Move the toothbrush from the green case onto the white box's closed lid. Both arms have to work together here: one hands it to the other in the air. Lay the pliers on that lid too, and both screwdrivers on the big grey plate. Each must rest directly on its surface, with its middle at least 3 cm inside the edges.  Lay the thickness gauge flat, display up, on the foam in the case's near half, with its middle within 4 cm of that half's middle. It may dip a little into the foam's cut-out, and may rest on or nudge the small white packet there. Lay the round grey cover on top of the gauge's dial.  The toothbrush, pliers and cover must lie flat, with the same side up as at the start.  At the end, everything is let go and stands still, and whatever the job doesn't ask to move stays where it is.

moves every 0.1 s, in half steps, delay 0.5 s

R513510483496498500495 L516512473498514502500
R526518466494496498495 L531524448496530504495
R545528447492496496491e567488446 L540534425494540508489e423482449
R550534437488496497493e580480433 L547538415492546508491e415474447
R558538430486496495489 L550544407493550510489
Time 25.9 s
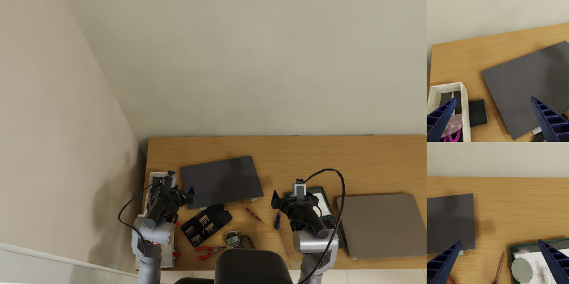C563 R571782343492559580600502508104e575776236 L463784349519560578598498478104e443777243

R556536432488494495492 L551542409494548508492
R558538432488494495488 L550542407492548508489
R558538430488494497492e538468432 L551540409492550508492
R560538430488496497489e534466434 L551540409492550508489
R560540428486496495492 L551542409491548509493
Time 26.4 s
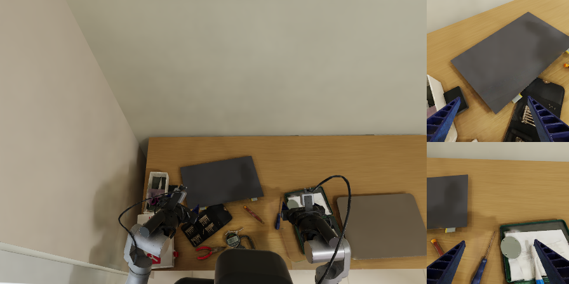C563 R579789331489565575599502513091e586773226 L474791333540565565585502447092e430773234

R552536435486496497490 L551542409491548509490
R551534441488496497493 L549540413492546508493
R539526454492498496494 L538530432494536506493
R530520464494500498500 L529522448496528504500
R515510483 L513512475498514502500
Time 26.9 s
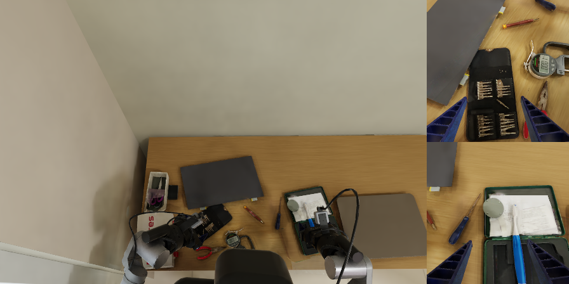C563 R593798313486573567598500520073e594767209 L488801309559572538552503414074e421768227

R508504494 L504504492
hold
hold
R502516508500498500485 L504518500500502500486
R505532514500496500485 L508534500500502502486
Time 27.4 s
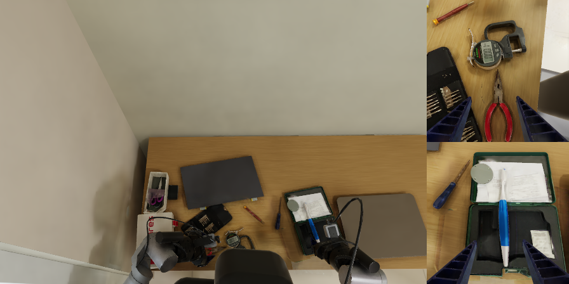C563 R602805302486578560597500523063e596761200 L498809291563576514521500402063e419767230

R503544514498498500479 L512544497500500500480
R503548514498498500486 L514548497500500498487
R498544508500498502492 L506544496498500500493
R500538502 L502536498
R498524498 L502522500
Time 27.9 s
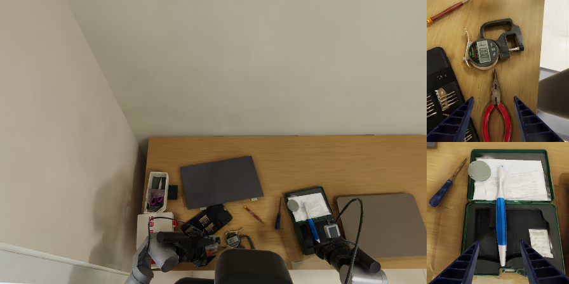C563 R603807302486579560597500524052e596762200 L498812291563577513520500402054e419768229

R498512498 L502510498
R498504500500500500466 L502502500500500500463
R500504498498500500466 L502502500500500500463e492496504
R498502498500500500481 L502500500500500500479e492496504
R498502498500500500486 L500500500500500500486
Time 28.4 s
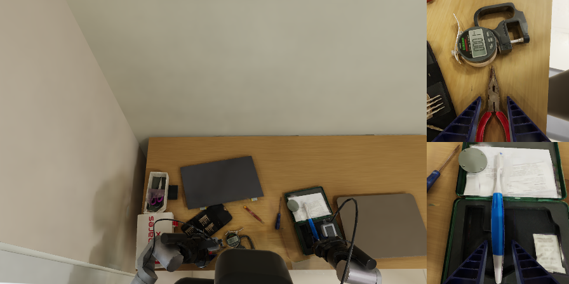C563 R604817305485579560597500525034e595763203 L500822290563577513519500402037e421769228

R498502498500500500486 L500500500500500500486
R500502498498500500486 L500500500500500500486
R500486498 L500480500
R500468500 L500458500
R502448504 L500438504
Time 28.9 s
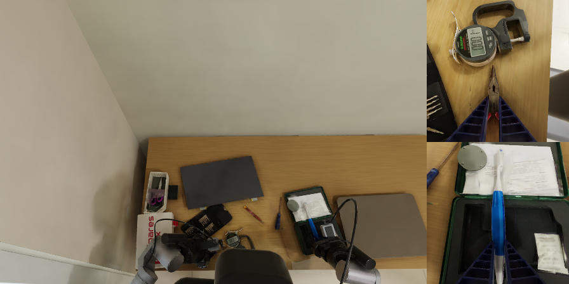C563 R604818305485579560597500525015e595764203 L500823290563577513519500402016e421768228

R502440506 L500430502
R502462506 L500456504
R502484506 L500486504
R502496502
R502496502
